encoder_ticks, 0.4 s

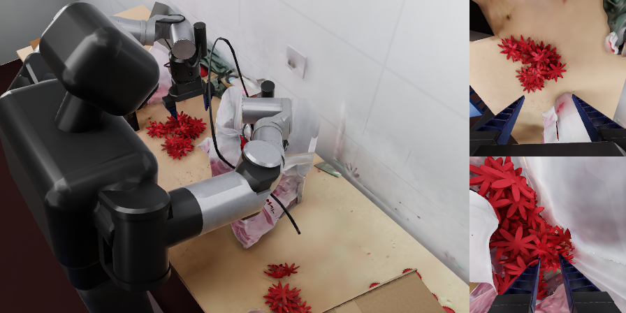R joints -82 -16 68 -48 -71 65 -114, 500 24 98, 20 22 -96, 95 -28 13, 38. L joints -63 67 -61 -79 86 76 -16, 421 318 128, 1 0 -100, 98 -19 1, 102. Camera -114 -619 1141, 40 52 -75, 80 -61 0
1112,1867,2818,1499,1238,2791,756,38,1332,2812,1350,1150,3032,2914,1861,102

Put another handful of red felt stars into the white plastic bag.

1114,1885,2817,1536,1237,2780,736,0,1339,2816,1351,1164,3035,2908,1880,103
